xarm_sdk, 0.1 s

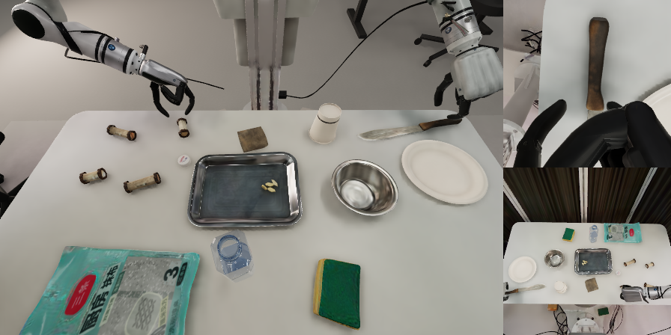R 285 -241 57, 5 -13 -99, -35 93 -14, 41, tips -36 90 123, -52 123 139, -39 71 78, -49 76 61, -64 78 50. L 264 473 54, 6 -24 -97, 97 23 0, 38, tips 22 91 126, 42 125 143, 33 73 79, 47 77 69, 61 81 58. Camera 719 7 469, -53 -6 -84, -5 100 -4
right.set_servo_cartesian([285.3, -240.6, 56.7, -172.0, -0.1, -159.1])
right.set_gripper_position(341)
right.move_thumb(-35.8, 89.9, 123.0)
right.move_index(-51.9, 123.1, 139.0)
right.move_middle(-38.5, 70.6, 77.6)
right.move_ring(-49.0, 75.5, 61.0)
right.move_little(-63.9, 78.3, 49.8)
left.set_servo_cartesian([264.0, 472.7, 53.6, -179.9, 14.2, 103.6])
left.set_gripper_position(309)
left.move_thumb(22.1, 91.1, 125.6)
left.move_index(42.0, 125.0, 143.4)
left.move_middle(32.6, 73.3, 79.2)
left.move_ring(47.1, 77.1, 69.1)
left.move_little(61.0, 81.3, 58.4)

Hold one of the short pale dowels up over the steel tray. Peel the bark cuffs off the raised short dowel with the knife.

right.set_servo_cartesian([296.2, -233.1, 36.3, -172.1, 0.1, -159.4])
right.set_gripper_position(398)
right.move_thumb(-35.5, 90.4, 122.5)
right.move_index(-51.9, 122.4, 138.8)
left.set_servo_cartesian([277.5, 458.1, 32.1, -179.9, 14.5, 103.3])
left.set_gripper_position(285)
